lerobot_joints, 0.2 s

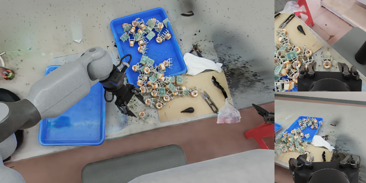R joints 83 -75 -86 115 3 -29 -79, 290 -451 234, 74 31 -60, 37 -93 -2, 89. L joints -2 -72 66 -65 -14 -6 65, 384 -62 61, -39 -42 -82, -73 68 0, 61. Camera 111 6 1116, 31 -7 -95, -22 -98 0
{"right_j1.pos": 82.9, "right_j2.pos": -74.7, "right_j3.pos": -85.9, "right_j4.pos": 115.4, "right_j5.pos": 2.9, "right_j6.pos": -29.1, "right_j7.pos": -78.9, "right_grip.pos": 100, "left_j1.pos": -2.2, "left_j2.pos": -72.4, "left_j3.pos": 66.5, "left_j4.pos": -64.9, "left_j5.pos": -13.8, "left_j6.pos": -5.8, "left_j7.pos": 64.7, "left_grip.pos": 69}

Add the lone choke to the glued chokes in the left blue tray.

{"right_j1.pos": 82.9, "right_j2.pos": -74.7, "right_j3.pos": -85.9, "right_j4.pos": 115.4, "right_j5.pos": 2.9, "right_j6.pos": -29.1, "right_j7.pos": -78.9, "right_grip.pos": 100, "left_j1.pos": -2.2, "left_j2.pos": -72.4, "left_j3.pos": 66.7, "left_j4.pos": -64.7, "left_j5.pos": -13.6, "left_j6.pos": -5.9, "left_j7.pos": 64.8, "left_grip.pos": 67}
